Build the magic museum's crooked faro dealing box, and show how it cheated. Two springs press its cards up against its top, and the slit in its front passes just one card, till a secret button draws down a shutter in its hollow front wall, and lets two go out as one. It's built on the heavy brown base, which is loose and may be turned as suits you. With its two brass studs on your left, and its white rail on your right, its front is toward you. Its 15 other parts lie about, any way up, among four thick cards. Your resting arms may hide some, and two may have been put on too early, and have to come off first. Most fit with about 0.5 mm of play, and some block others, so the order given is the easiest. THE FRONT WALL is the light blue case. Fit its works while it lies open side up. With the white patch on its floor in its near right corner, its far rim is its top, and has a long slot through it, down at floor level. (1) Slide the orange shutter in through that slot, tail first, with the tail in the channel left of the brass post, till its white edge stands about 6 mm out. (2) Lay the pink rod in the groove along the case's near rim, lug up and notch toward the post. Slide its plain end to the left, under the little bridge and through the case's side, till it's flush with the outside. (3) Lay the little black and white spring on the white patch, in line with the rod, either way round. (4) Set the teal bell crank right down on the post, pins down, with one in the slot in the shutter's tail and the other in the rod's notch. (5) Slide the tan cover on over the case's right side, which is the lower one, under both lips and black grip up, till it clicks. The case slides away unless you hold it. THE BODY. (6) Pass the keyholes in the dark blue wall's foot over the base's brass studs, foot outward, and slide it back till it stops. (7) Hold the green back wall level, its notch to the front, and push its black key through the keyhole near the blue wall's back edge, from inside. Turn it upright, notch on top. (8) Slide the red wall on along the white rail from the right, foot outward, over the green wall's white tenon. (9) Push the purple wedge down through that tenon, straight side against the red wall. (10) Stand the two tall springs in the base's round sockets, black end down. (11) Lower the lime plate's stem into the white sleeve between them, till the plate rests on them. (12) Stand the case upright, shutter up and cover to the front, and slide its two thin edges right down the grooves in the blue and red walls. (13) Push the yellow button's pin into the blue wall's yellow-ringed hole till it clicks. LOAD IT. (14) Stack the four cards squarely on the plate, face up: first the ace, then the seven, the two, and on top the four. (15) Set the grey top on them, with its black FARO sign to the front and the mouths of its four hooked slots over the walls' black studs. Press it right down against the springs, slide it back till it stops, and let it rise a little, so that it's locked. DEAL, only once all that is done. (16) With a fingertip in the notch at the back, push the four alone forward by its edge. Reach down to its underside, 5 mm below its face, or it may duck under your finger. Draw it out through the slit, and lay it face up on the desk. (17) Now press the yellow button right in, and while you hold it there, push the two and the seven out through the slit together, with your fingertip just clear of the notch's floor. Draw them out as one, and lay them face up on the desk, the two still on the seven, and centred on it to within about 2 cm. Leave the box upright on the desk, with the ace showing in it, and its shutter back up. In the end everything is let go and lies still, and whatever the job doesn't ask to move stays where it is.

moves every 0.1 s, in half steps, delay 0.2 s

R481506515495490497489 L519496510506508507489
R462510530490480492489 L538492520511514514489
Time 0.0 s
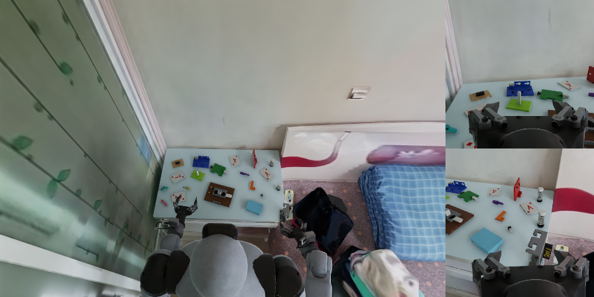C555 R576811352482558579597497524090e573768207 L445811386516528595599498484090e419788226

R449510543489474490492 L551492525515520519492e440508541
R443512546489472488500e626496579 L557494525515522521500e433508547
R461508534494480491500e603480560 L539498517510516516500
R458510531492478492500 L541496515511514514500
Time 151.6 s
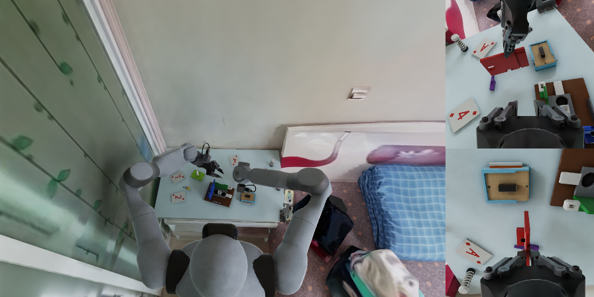C555 R523825419507591542401501514008e585711353 L491819420560580497468521407027e404711357

R458496436500506502493 L490494527509502479500
R468496462 L494498518505500488500
R473498463502504501493 L496496517505502486500
R471500457502508500493 L500492518506504482500
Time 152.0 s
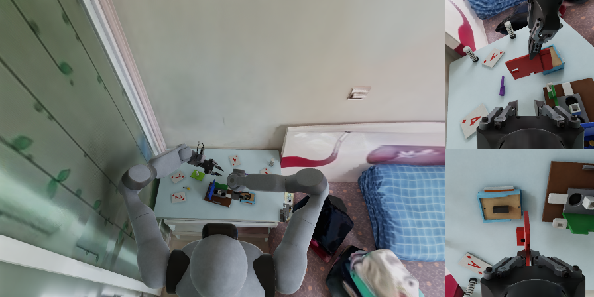C555 R518824409509590542402502519008e584713354 L490817424570572499469529409027e402716357

R463504449500504500493 L493498520505500485500
R473500463 L496496517505502486500e488538495
R483498481 L498498511502502493500e490530494
R485500487502502501493e481486507 L498498511502500493500
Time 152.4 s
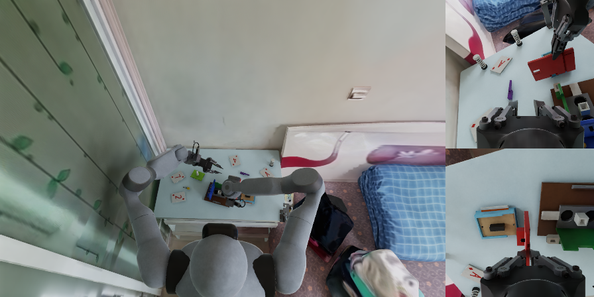C555 R513826400512590542403502524008e580714356 L490816427578563500470536412027e401721356

R485502489e475486508 L500494510504500491500
R485502487 L496498511502500493500
R490500492502502500493 L498500509502500493500
R490500494 L500498508e492528494
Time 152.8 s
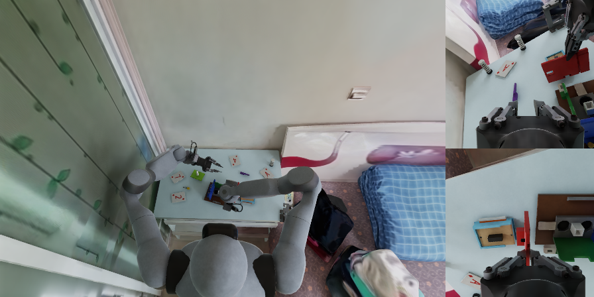C555 R511827397513590542403502525008e577714357 L490815429581559500472539413027e399726355

R490502492 L501500506501500496500e492530494
R490502494502502501493 L502494508502500493500
R490502494 L499498504
R491500496e486492503 L499500504501500496500
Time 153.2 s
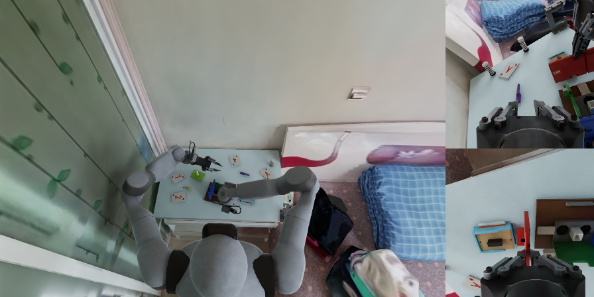C555 R510828394514590542404502527008e575714358 L490815430583555501473542413027e399730355

R494496499e490490502 Le497520497
R495492505 Le497516497
R498492507
R498492507
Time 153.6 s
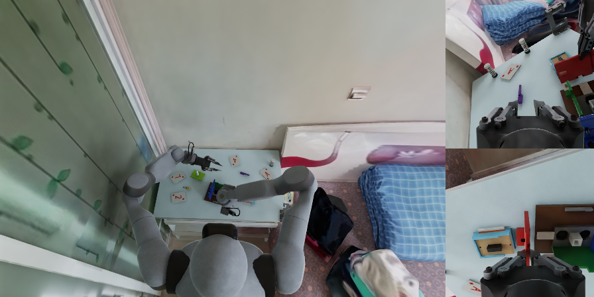C555 R509829393514590542404502527008e574714358 L490815431584554501474543414027e399732354

R496492509
R498494507
R497496505
R499498502
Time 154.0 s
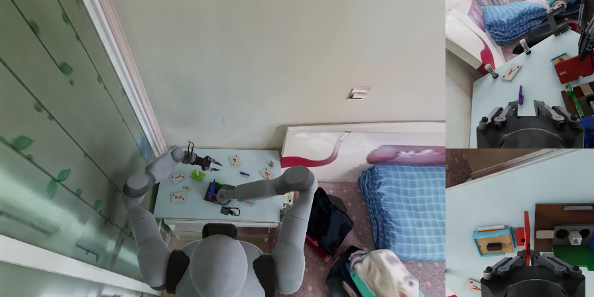C555 R509829393514590542404502527008e574714358 L490814431584554501474543414027e398732354

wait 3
R494502501498500500493
R490504502
R492506500
R493508498497500503493
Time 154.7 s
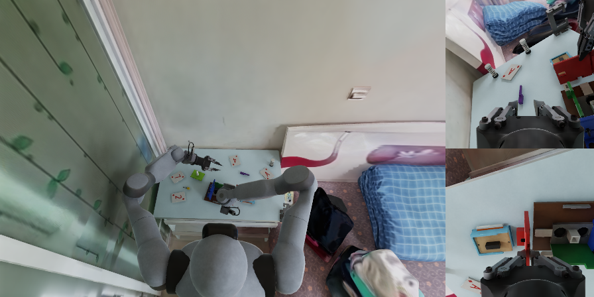C555 R508828395513589543404501527008e574714358 L490814431584554501474543414027e398732354

R491510498
R494508499
R493506498
R491504498
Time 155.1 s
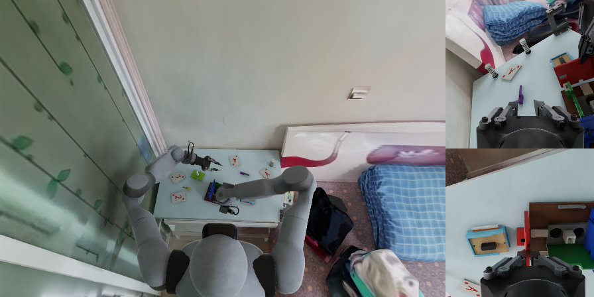C555 R507829395512590542404500527008e573714358 L490815431584554501474543414027e398732354

R494504499
R498506499
R497508497
R497508497
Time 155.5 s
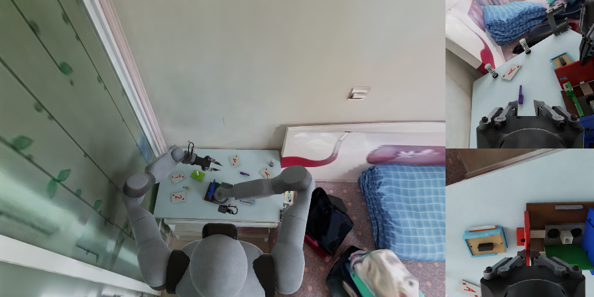C555 R506829395512590542404500527008e572715359 L490815431584554501474543414027e398732354

R497506497
R497506497
R497508497
R497506497
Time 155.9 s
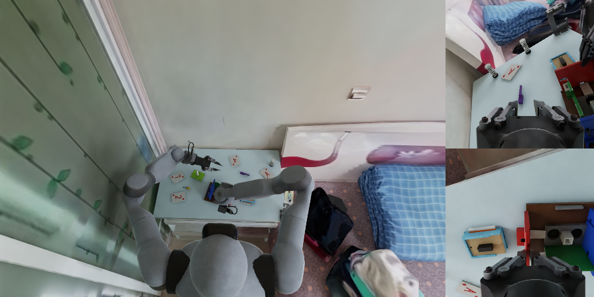C555 R505830395512590542404501527008e571715359 L490815431584554501474543414027e398732354

R498504499
hold
hold
R496502501
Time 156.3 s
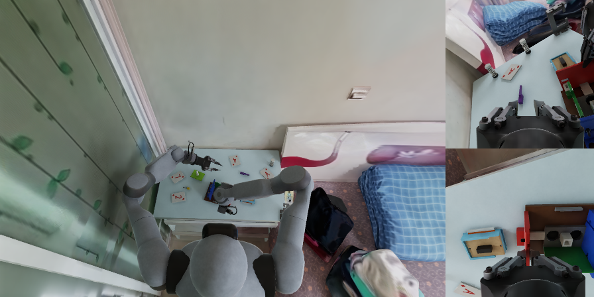C555 R505831395512590541404500527008e571716359 L490815431584554501474543414027e398732354

R492500502
R492500502
R488500503
R482500504
R500500500500500500493
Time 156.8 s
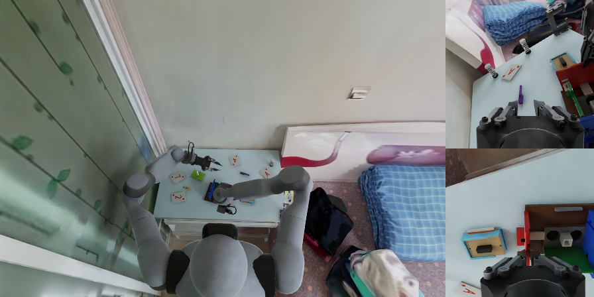C555 R505831395513590541404502527008e570716359 L490815431584554501474543414027e398732354

R500500500
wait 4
R500500498500500502493
R501500498501500504493
R501498498499498506493
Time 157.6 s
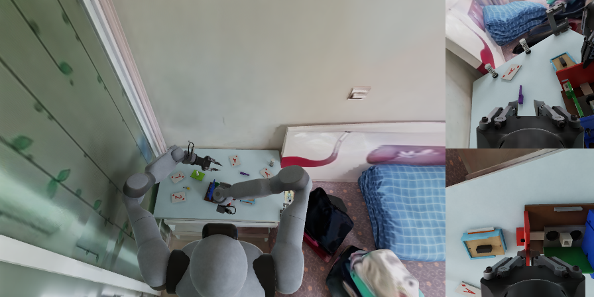C555 R505831395513590541404501528008e570716359 L490815431584554501474543414027e398732354

R500498498
R498500499
R498500500
R496500501
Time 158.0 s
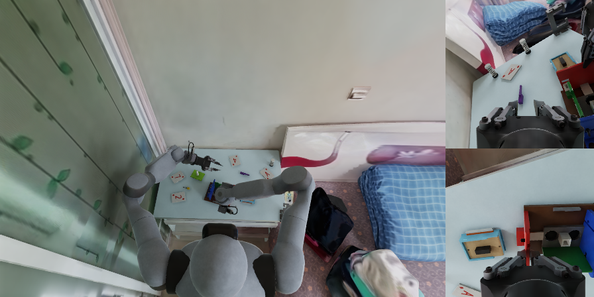C555 R504831395510591541404499527008e572716359 L490815431584554501474543414027e398732354

R494500501
R492500502
R492500502
R492500502
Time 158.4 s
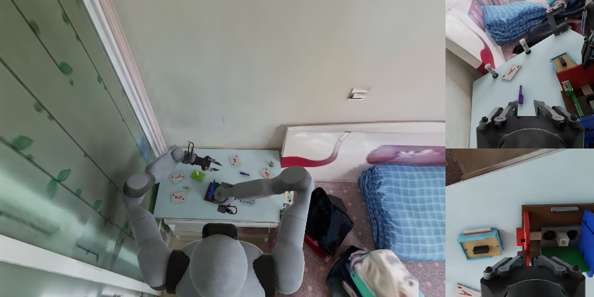C555 R503831395510591541404498526008e571716359 L490815431584554501474543414027e398732354

R492500502
R490500502
R490500502
R490500502
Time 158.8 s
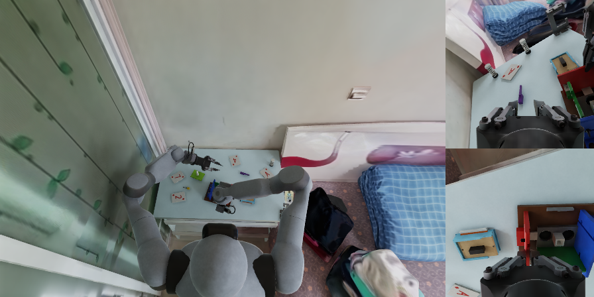C555 R501831396510591541404498526008e569717360 L490815431584554501474543414027e398732354

R490500502
R490500502
R490500502
R490500502
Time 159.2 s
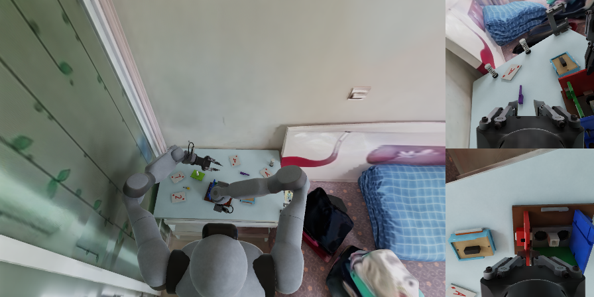C555 R498831397510591541404498526008e567717360 L490815431584554501474543414027e398732354

R492500502
R496500501
R496500501
R494500501
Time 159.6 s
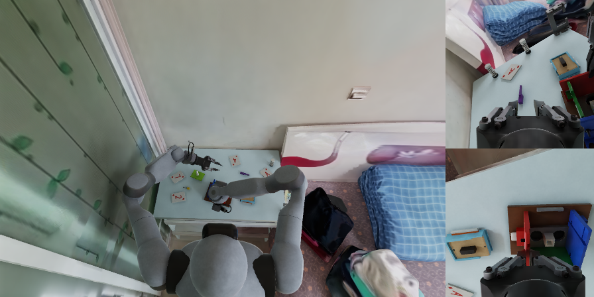C555 R497831397510591541404499527008e566718361 L490815431584554501474543414027e398732354

R492500502e496512501
R490500502e496512501
R492500502
R492500502
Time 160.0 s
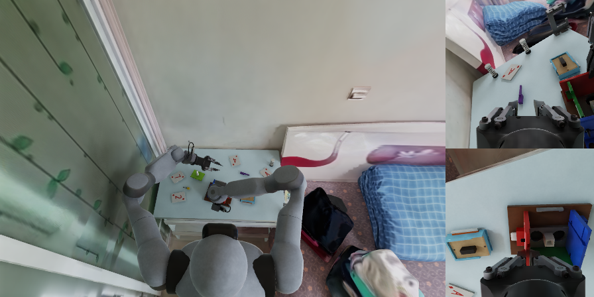C555 R497831397511591541404500527008e565718361 L490815431584554501474543414027e398732354

R492500502
R492500502
R492498502
R492500502
R492500502
R492498502
R496500501
R498500500500500500493
R498500500500500500514
R498500500500500500509
R498500500500500500506
hold
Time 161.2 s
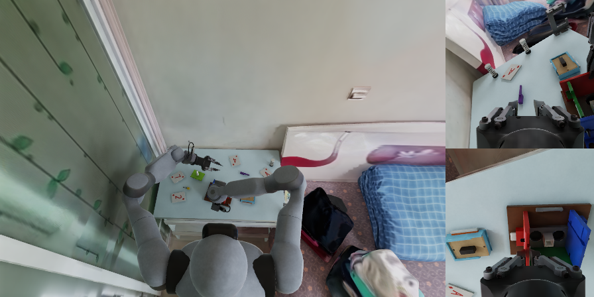C555 R496831397511591541404499527016e565718361 L490815431584554501474543414027e398732354

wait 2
R500484492
R499468486
R505464495500508510500
R516468508500518518500
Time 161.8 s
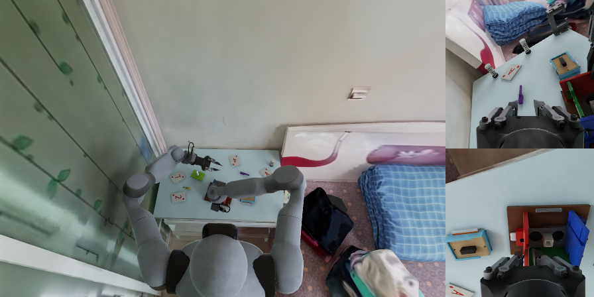C555 R496828396511591541404500527017e567718360 L490815431584554501474543414027e398732354

R525484521498524525508
R525498529499526529508
R534508529499528529505
R531508526499526529500
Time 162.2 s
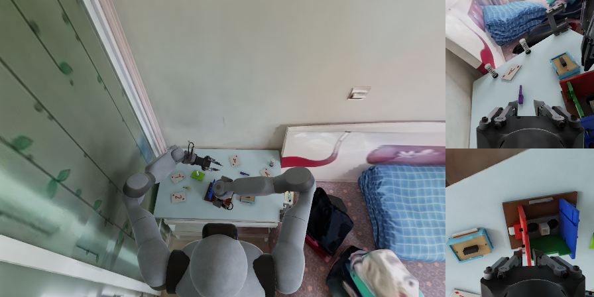C555 R499824400501592540410483541023e578719357 L490815431584554501474543414027e398732354

R529506528496526528500
R529508528496528528500
R530506532497528530500e562548456
R534508529494528528500e559548455
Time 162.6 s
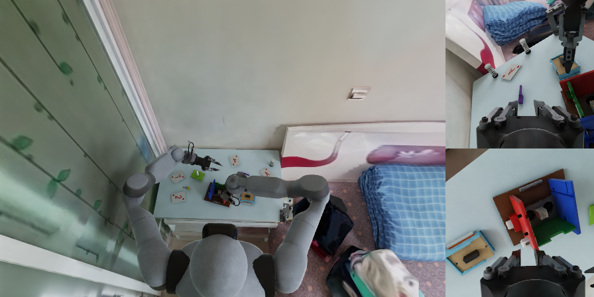C555 R505826406489591539425467557024e592726349 L490815431584554501474543414027e398732354

R534508531492528529500
R532506531492526529500
R535506533492526529500
R535508533490526529500
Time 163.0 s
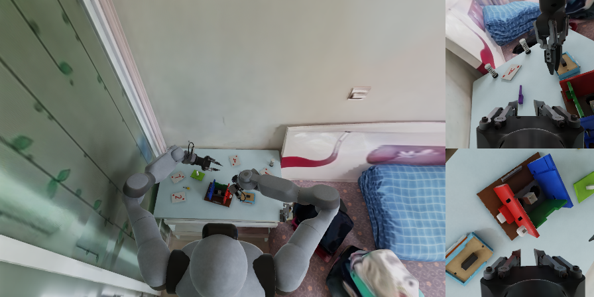C555 R511827412477590538445456571024e602734341 L490815431584554501474543414027e398732354

R535508533490526527500
R537508534490526527500
R535506533488526528500
R539508534488526528500
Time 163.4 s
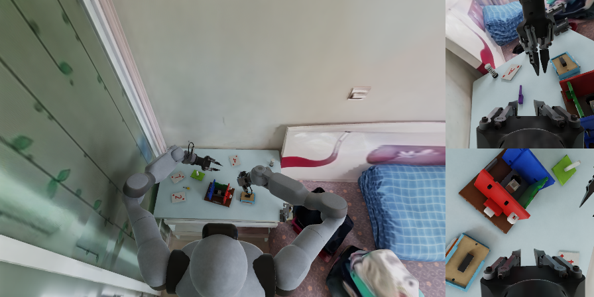C555 R516829418465586537469452582024e607740335 L490815431584554501474543414027e398732354

R535506535488526528500e512532474
R538510532486526526500e509534477
R537508532484524527500
R539508534484524527500
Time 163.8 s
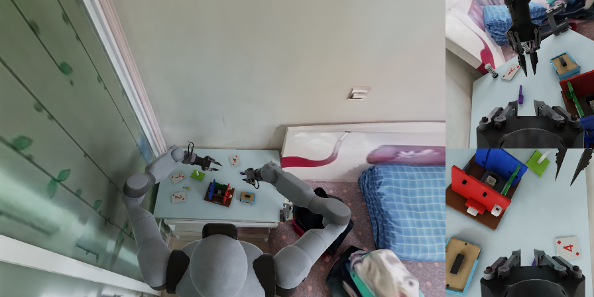C555 R521830424454582536493457590024e610745330 L490815431584554501474543414027e398732354

R537512532484524527500
R533518527481522525500
R526524523479520525500
R522526522479520525500
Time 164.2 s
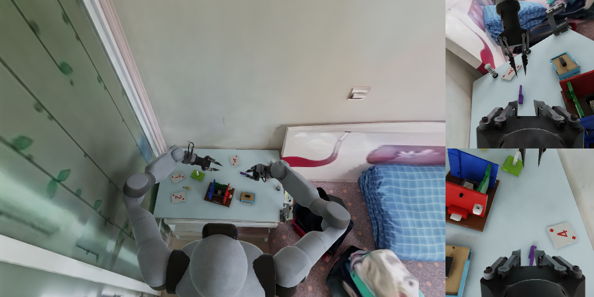C555 R527832429444576533515470594024e609750328 L490815431584554501474543414027e398732354

R517520512487512513500
R515518511490510511500
R505514511489510515500
R510522508487510513500
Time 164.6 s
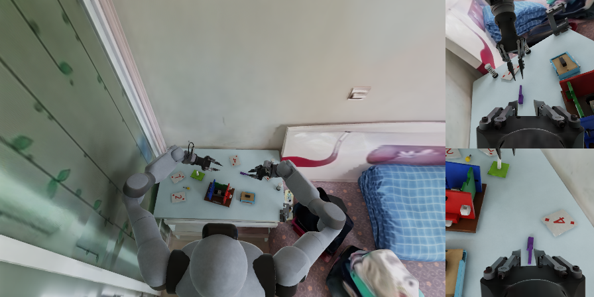C555 R530836432437571531528483595024e607754329 L490815431584554501474543414027e398732354

R510516506490508511500
R508510506494508510500
R505512505494506508500
R505512503492506508500
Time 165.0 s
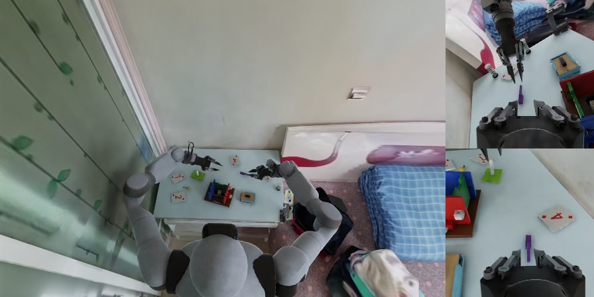C555 R531839433433568530535492593024e604757330 L490815431584554501474543414027e398732354

R503510505492506508500
R505510505494506508500
R503506503497504505500e493514498
hold
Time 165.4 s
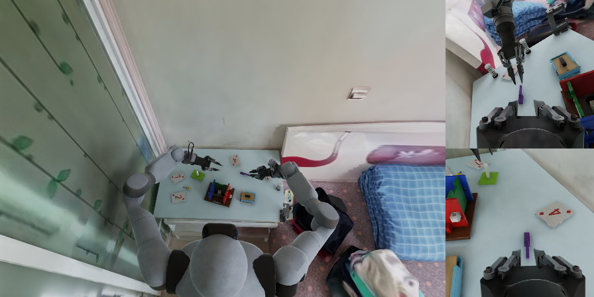C555 R532841434431566529539499592024e602759331 L490815431584554501474543414027e398732354

hold
hold
hold
hold
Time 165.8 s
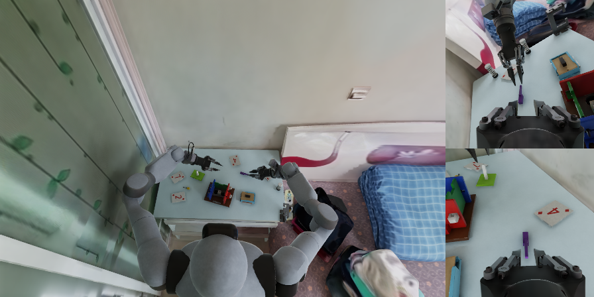C555 R532842434430565530539500592024e602760331 L490815431584554501474543414027e398732354

hold
R496502501
R492506502
R490508502
R492510502
R492510502 Le495516495
R494510501 Le494520493
R493510504
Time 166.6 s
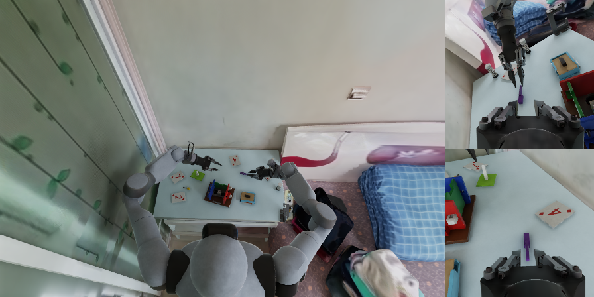C555 R530843435430565529539500592024e600761331 L490815431584555501473543414027e398733354

R495512503
R493510504
R495510503
R495510503
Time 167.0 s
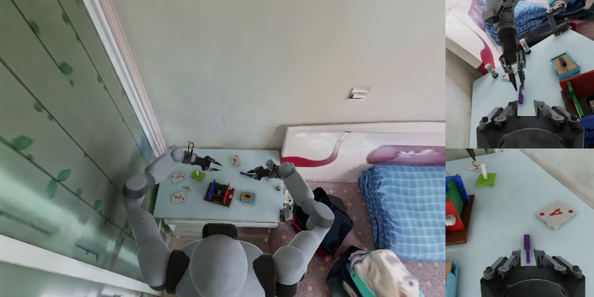C555 R528845435430565529539500592024e599762332 L490815431584554501474543414027e398735353

R498508500502498500477 Le496518493
R500504500502498500477 Le497516495
R502502500500500498487
hold
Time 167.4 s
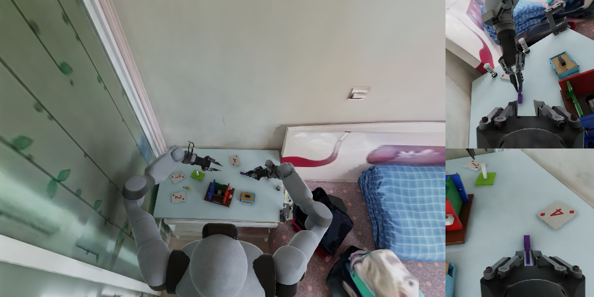C555 R527845436430565529538499592006e598762333 L490815431584554501474543414027e397736353

hold
hold
hold
hold
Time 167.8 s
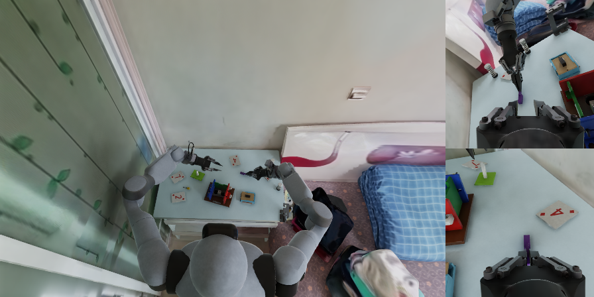C555 R527845436430565529538500592006e598762333 L490814431584554501474543414027e397736353

hold
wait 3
R500478498502500501495 L520504499
R499452496504498501495 L543508498
R492442492517494504495 L569510496
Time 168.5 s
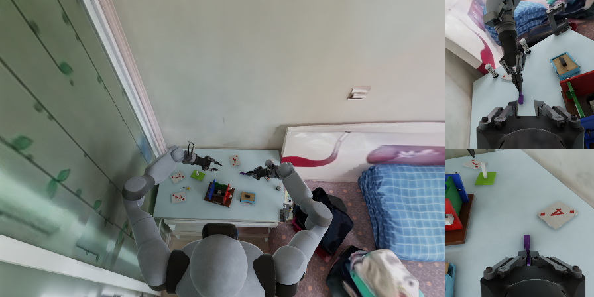C555 R527845435431566529538499592006e599762332 L490815431584554502474543413027e398737353

R481442490528492506495 L577512494
R483466481519494504495 L558510494e525524509
R481464480522492505495 L546510495e521526503
R480454484530490505495 L549506499
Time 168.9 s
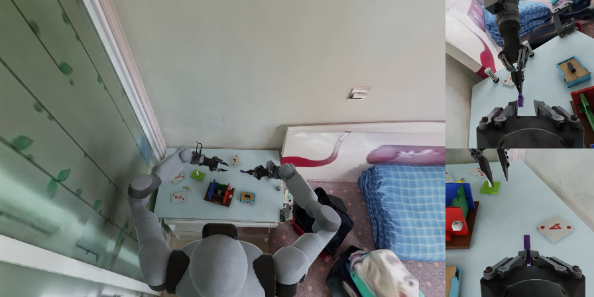C555 R526836433429561535535488593006e605760327 L503817431584555501473543414027e403739355

R488470484519494504495 L538502497
R486472485515494505495 L516500498
R487468489519494504495
R491470490517494504495
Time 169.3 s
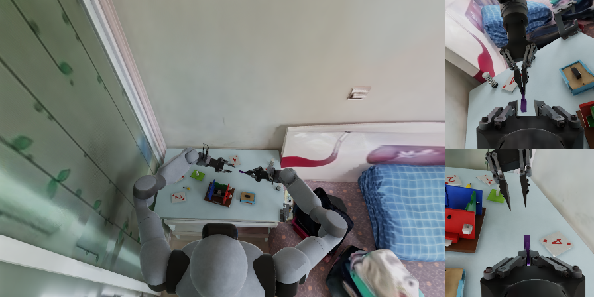C555 R523830431425553540530473591006e610759321 L510818430584554501473543414027e406741356

R489474490513494503495e506510482
R492480494511496502495e505510485
R492480494509498504495
R495482497509498504495 Le499512496
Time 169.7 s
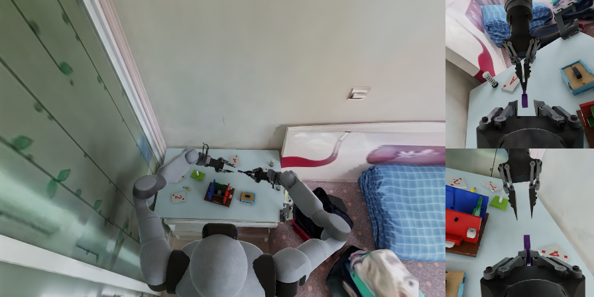C555 R522826428423548543527464589006e612760318 L510818430584554501474543414027e406742356

R495484495509498502495 Le499514496
R495484497509498502495
R495482495509498502495
R498488499
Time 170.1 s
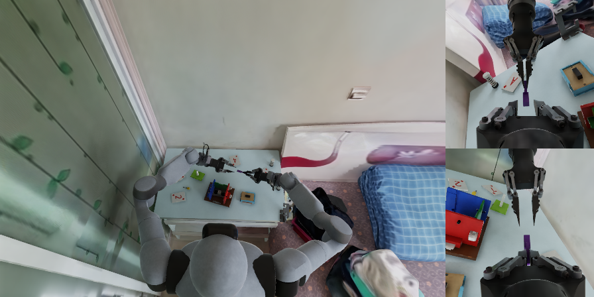C555 R521823427422545544526459587006e613760316 L510818430584554501474543414027e406743356

R498492500
R499492502
R499492502
R499494502
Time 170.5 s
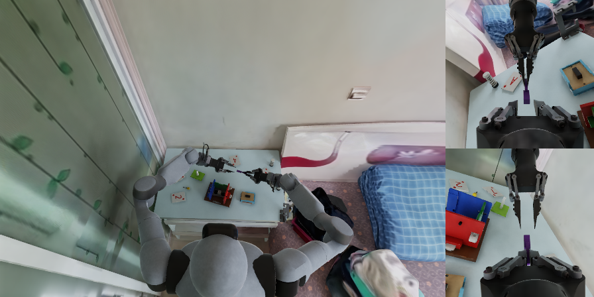C555 R521823427422544545526457587006e613760315 L510818430584554501474543414027e406743356

R499494502
R500496500
R500496500
hold
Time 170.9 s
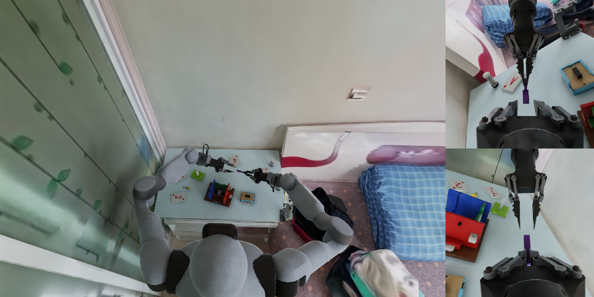C555 R521822427422543545526457586006e613760315 L510818430584554501474543414027e406743356

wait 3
L504504501502502501500
L508506500
L512504499
L510508500501500498500
L510510500
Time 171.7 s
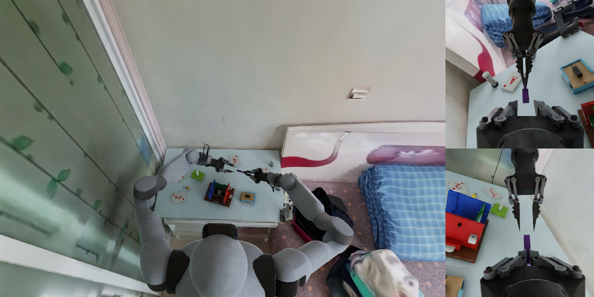C555 R521822427422543545526457586006e613760315 L511819430584554501473544414027e407744356

L510510498
L512506499
L512506499
L512506499
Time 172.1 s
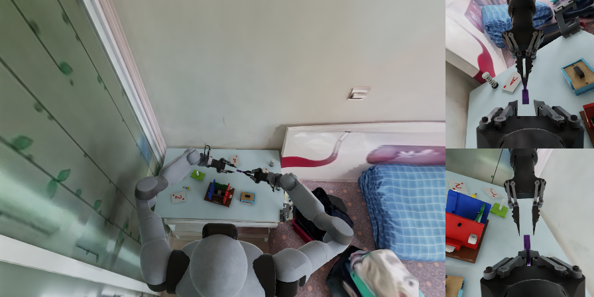C555 R521822427422543545526457586006e613760315 L513820431584554502473544414027e408745356

L510508500e508516498
L510508500e508518498
L510502500500500498473
L506498499500502500473
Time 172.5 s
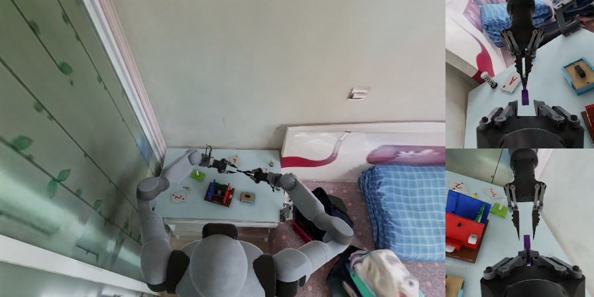C555 R521822427422543545526457586006e613760315 L514822430584554502473544414027e409746356

L502498500500502500484
L502500500500500500490
L502500500502500500490
L502498500502500500490
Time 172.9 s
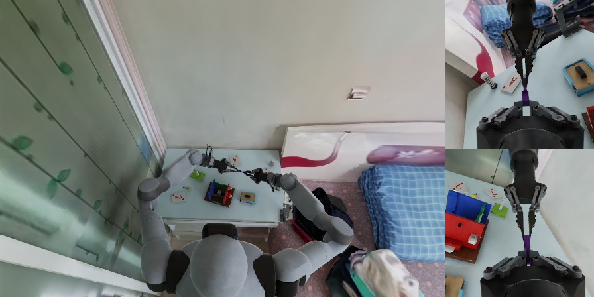C555 R521822427422543545526457586006e613760315 L514822430584554501473544414011e410747356

hold
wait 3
R500502500500500500514
R500502500500500500511
R500500500500500500508
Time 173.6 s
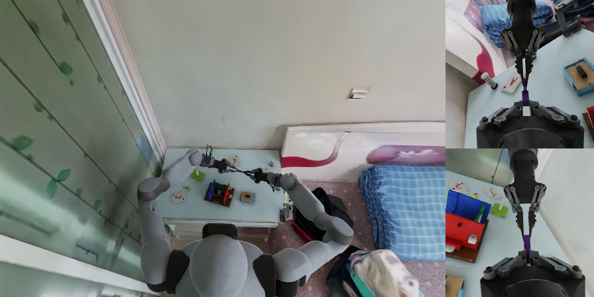C555 R521822427422543545526457586007e613760315 L515822430584554502473545415011e410747356

hold
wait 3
R509494494
R520490489
R533486484
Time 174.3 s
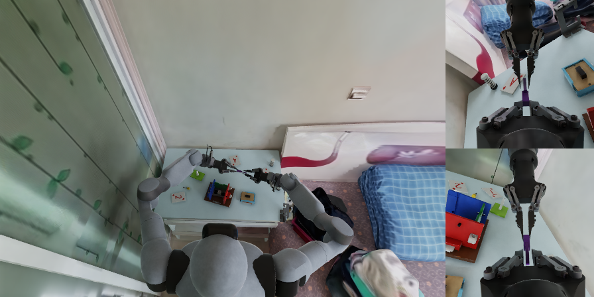C555 R521821427422543545526457586015e614759314 L515821430584554501473545415011e409747356

R535484481
R543488490492508500500 L502500501509506502490
R551492500485516497500 L505500503519512504490
R548500513481522496527 L507498502526516504490
